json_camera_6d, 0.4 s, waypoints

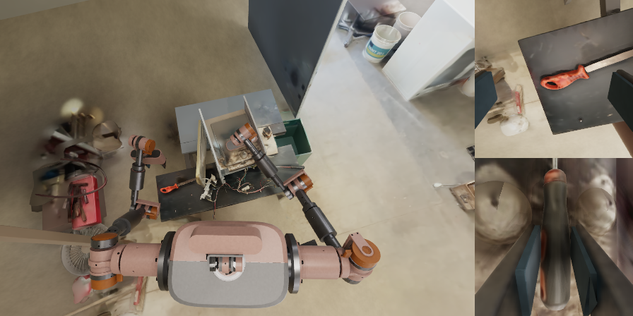R 46 -85 1240, 19 -4 98, 91 -37 -19, 19. L -434 42 1240, 1 40 92, 100 1 -1, 78. Camera 1353, -1 -39 -92
{"right": {"position": [0.046, -0.085, 1.240], "rotation": [-0.368, -0.929, 0.032, 0.910, -0.367, -0.193], "gripper": 0.019}, "left": {"position": [-0.434, 0.042, 1.240], "rotation": [0.013, -0.918, 0.395, 1.000, 0.008, -0.015], "gripper": 0.078}}

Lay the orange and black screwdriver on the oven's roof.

{"right": {"position": [0.046, -0.085, 1.240], "rotation": [-0.368, -0.929, 0.032, 0.910, -0.367, -0.193], "gripper": 0.034}, "left": {"position": [-0.434, 0.042, 1.240], "rotation": [0.013, -0.918, 0.395, 1.000, 0.008, -0.015], "gripper": 0.078}}
